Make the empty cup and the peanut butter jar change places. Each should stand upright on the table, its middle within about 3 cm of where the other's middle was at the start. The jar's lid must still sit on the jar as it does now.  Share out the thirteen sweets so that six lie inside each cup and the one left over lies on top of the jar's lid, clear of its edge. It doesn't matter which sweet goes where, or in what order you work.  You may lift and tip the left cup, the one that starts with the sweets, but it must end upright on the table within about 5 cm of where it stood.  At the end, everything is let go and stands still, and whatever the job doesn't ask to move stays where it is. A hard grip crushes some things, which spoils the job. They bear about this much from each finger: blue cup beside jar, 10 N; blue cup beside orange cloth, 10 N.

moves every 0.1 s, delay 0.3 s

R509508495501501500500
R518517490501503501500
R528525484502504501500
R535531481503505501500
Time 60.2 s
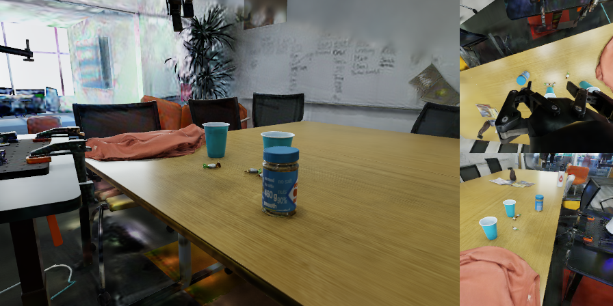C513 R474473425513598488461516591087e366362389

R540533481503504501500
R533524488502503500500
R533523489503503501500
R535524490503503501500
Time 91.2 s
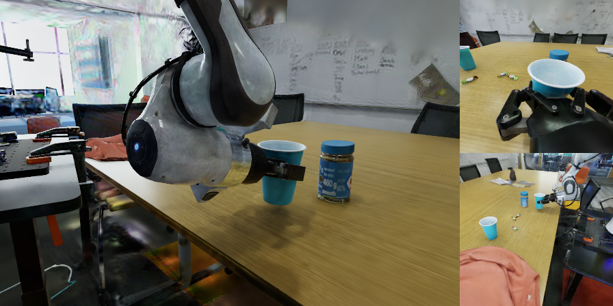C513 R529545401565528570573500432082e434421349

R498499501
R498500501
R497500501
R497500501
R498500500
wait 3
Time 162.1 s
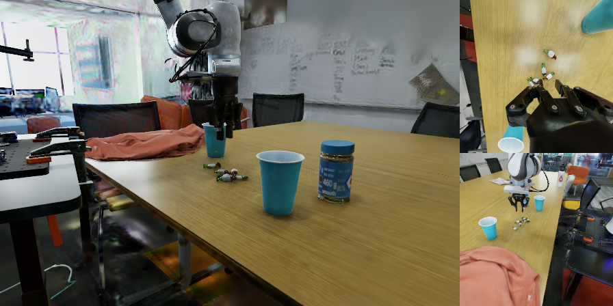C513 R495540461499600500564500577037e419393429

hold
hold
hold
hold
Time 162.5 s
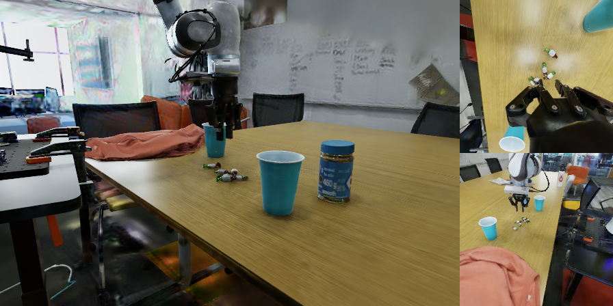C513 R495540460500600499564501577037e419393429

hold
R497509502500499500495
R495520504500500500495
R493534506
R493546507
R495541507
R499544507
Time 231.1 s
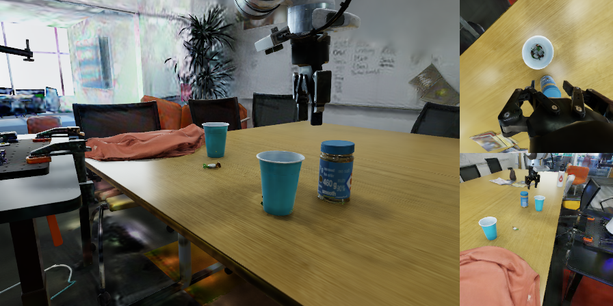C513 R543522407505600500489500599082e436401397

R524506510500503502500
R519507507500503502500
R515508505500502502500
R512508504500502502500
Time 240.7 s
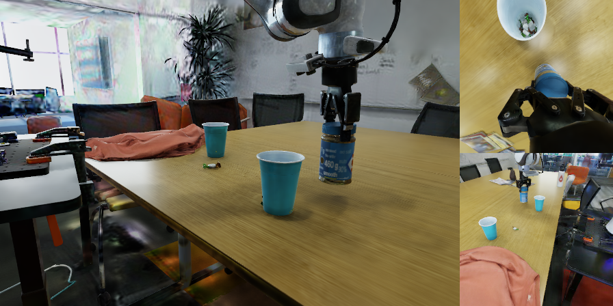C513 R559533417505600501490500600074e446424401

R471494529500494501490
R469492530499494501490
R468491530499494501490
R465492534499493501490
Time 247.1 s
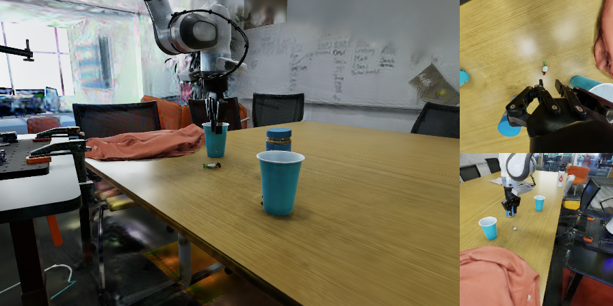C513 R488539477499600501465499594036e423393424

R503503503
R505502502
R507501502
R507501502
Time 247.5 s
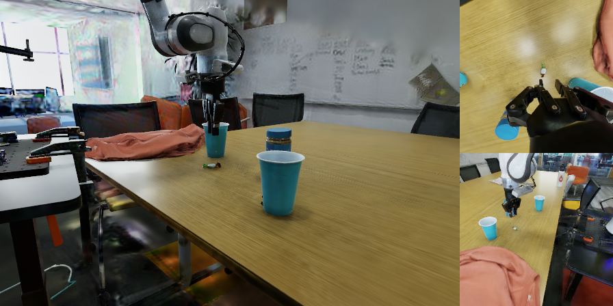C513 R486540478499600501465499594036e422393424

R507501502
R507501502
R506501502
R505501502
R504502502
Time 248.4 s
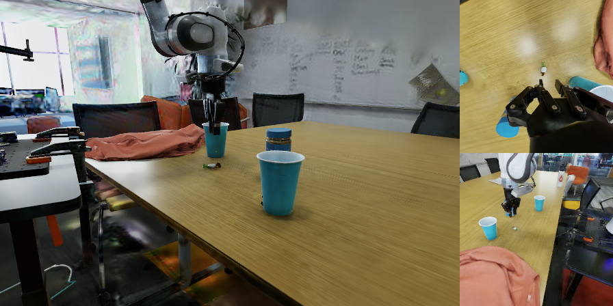C513 R488539478501600500466500594036e422393425

R499503500
hold
hold
hold
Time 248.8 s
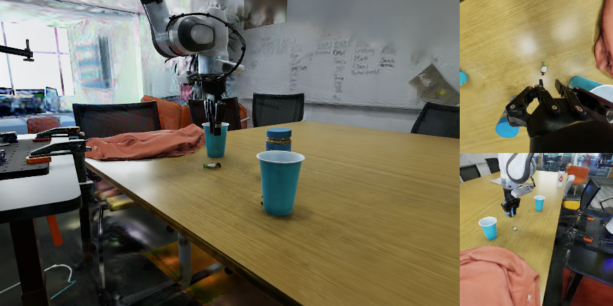C513 R488540478501600500466500594036e422394425

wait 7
R496509498
R494520497
R492534495
R491545495
R495539497
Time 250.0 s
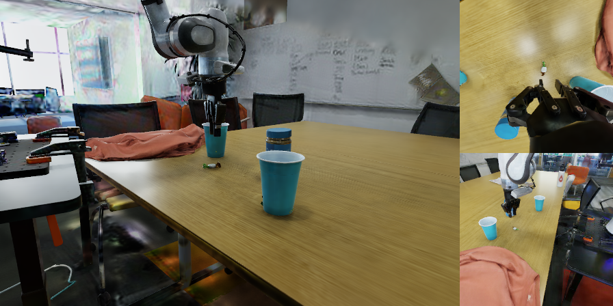C513 R487541478500600500466500594036e423395426

R499541499
R503541501
R506536503
R508532504
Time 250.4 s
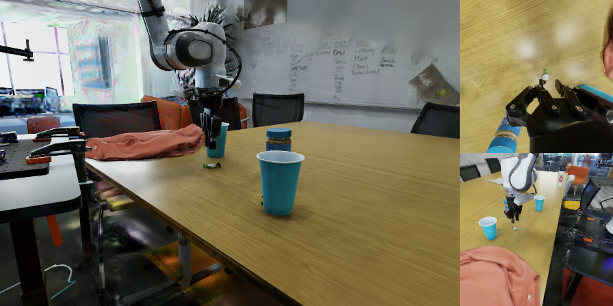C513 R483553476498600499466500594036e426401428

R508525504
R508520504
R508513504
R507508503
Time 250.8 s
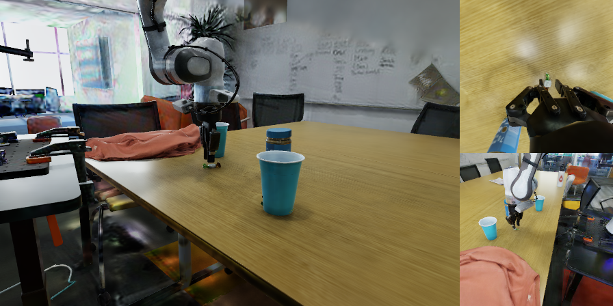C513 R483562476498600499465500594036e429407430

R507505503
R506503502
R506503502
R505503501
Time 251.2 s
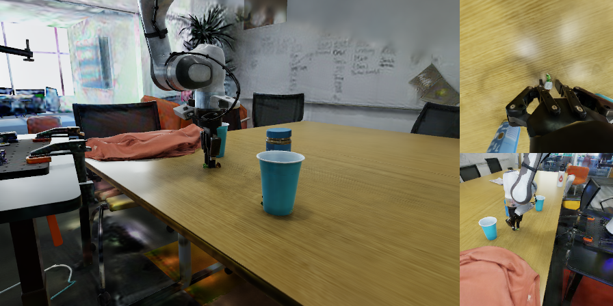C513 R483564476498600499465500594036e430409431

R504503501500500498464
R502502501500500499464
R501501501500500500467
R501500501500500500477
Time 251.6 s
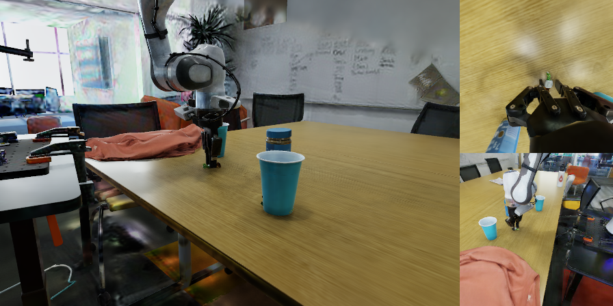C513 R485565476500600500465500594033e430410431

R501500500500500500482
R500500499500500500482
R500500499500500500482
hold
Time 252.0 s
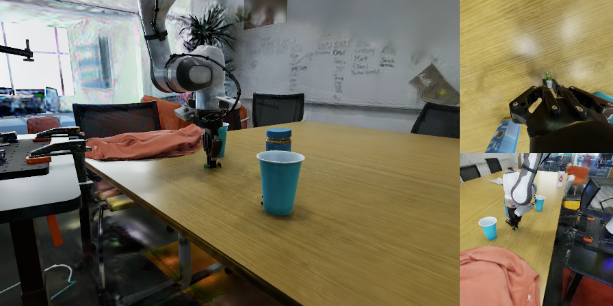C513 R485565477500600500465500594019e430410432

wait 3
R500486499
R500472499
R509451497
R516432493
R526425485
R533424479499499503490
R541431476499499504490
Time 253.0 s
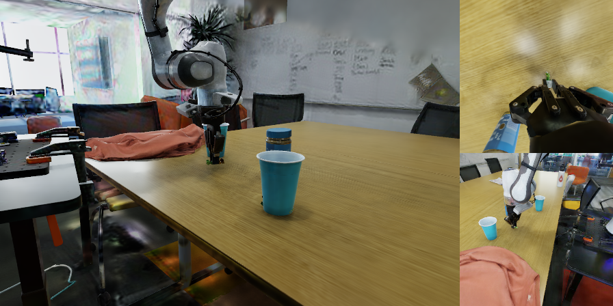C513 R489558478503600501466500594019e429406430

R546440477500498504490
R543454482501498504490
R538465487501498505490
R533472491502498505490
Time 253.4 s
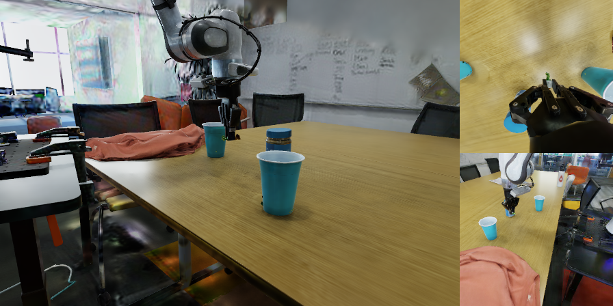C513 R504538471504600499467503594019e427398424

R522481497502498505490
R524486499503498505490
R524490499503498505490
R525492499503498505490
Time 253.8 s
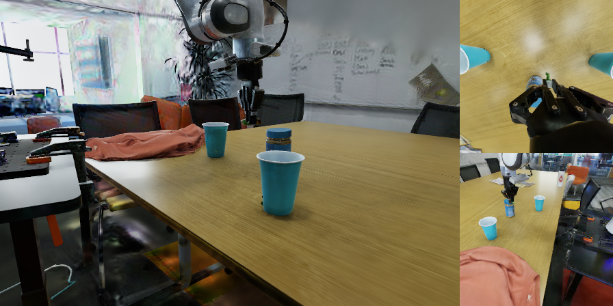C513 R517528466505600497467504594019e429397419

R524493499503498505490
R519494500503498505490
R515498502503498505490
R511501504503499505490
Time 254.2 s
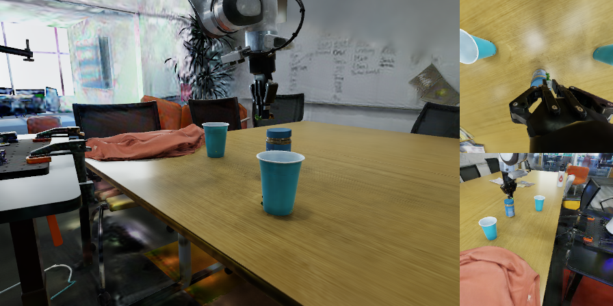C513 R524525463505600497467504594019e431400418

R508503504504499505490
R506504504504498505490
R505504503504498505490
R505503503503498505490
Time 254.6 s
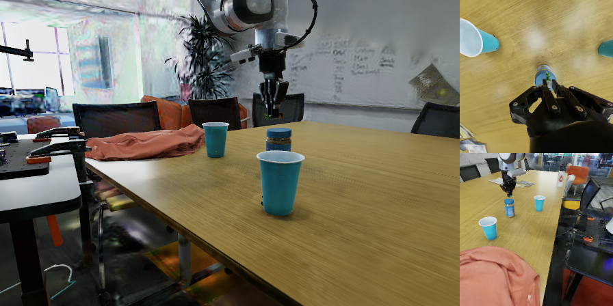C513 R531525462504600497467505594019e433403418

R505502504503498505490
R503500505503498505490
R500499505504498505490
R498498504504498505490
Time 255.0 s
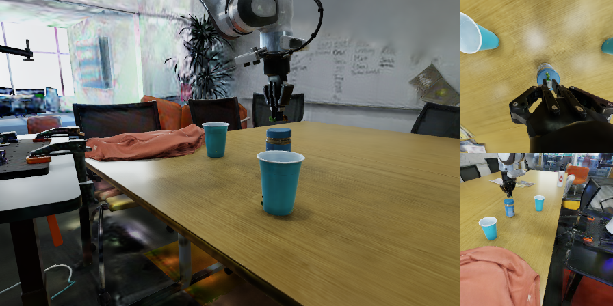C513 R533527461504600497467504594019e435406418

R496497504504498505490
R495497505504499505490
R494497505504499505490
R496497505503499504490
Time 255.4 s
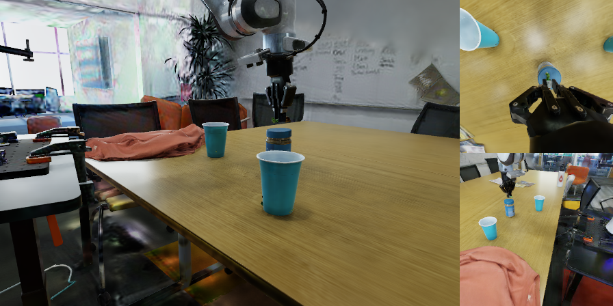C513 R535527461504600497467504594019e436408418

R498498503
hold
hold
hold
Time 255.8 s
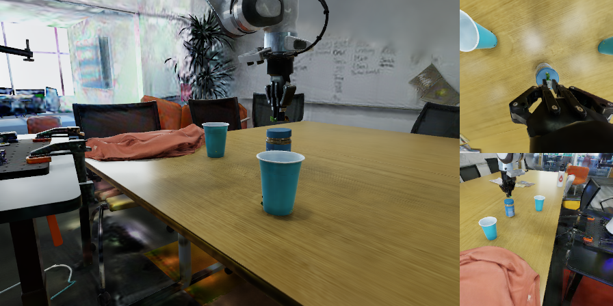C513 R534526462500600500466500594019e436408417

hold
hold
hold
hold
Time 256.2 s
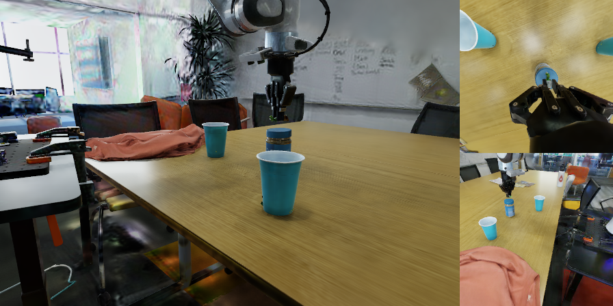C513 R533527462499600500466500594019e437409417

R502502500
R503505501
R504508501
R504511501
R504510501
R503509501
R503509500
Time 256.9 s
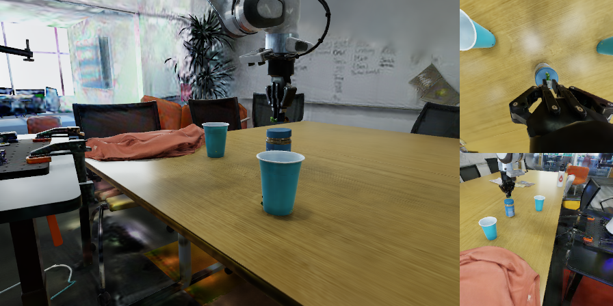C513 R534528463499600500466500594019e437410417

R502507500
R502505500
R503503500
R503501500
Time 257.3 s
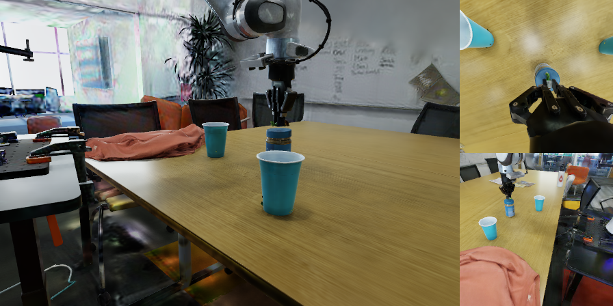C513 R534531463498600500466499594019e438412418

R503501501
R502501500
R502501500
R502501500
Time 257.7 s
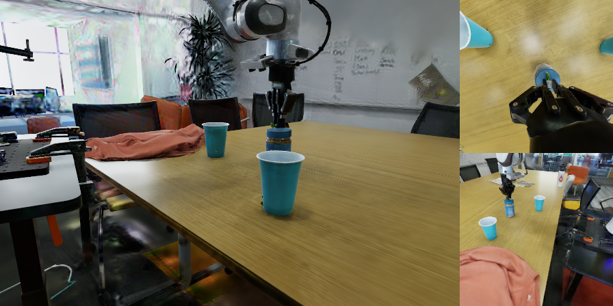C513 R534531463498600500466499594019e438412418

R502501500
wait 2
R501500500499500499518
R500500499499500499518
R500500499499500499518
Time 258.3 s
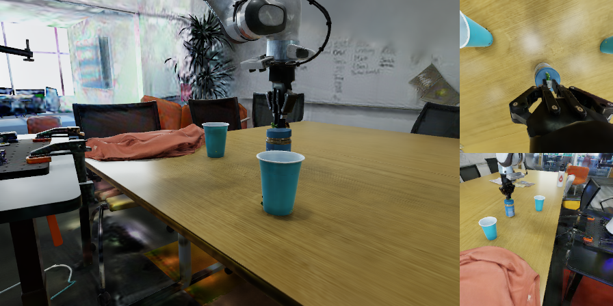C513 R535531463499600500466499594019e438413418

R500500499499500499510
hold
hold
R498500499
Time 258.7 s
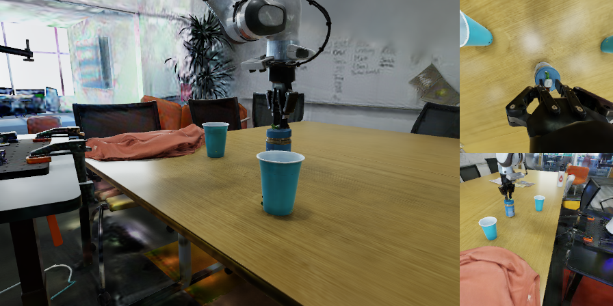C513 R535531463500600500466500594037e438413418

R498500498
R498500498
R498500498
R498499499
R498499499
R499498500
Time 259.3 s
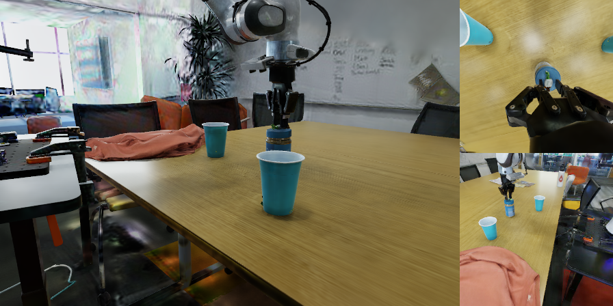C513 R535532463500600500465500594037e438413418

R499498500
R499487500
R499476500
R498458500
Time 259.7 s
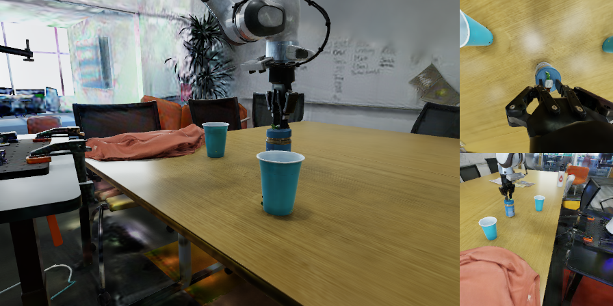C513 R535532463500600500466501594037e438412418

R496443499
R493438498
R490438497499500503500
R488458498500500504500
R488477498500499504500
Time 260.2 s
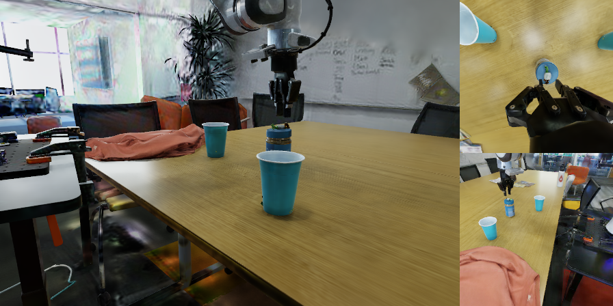C513 R538520463503600500466501594037e436407417

R488493499500499504500
R489501500500499504500
R490501501500500504500
R492499501501500503500
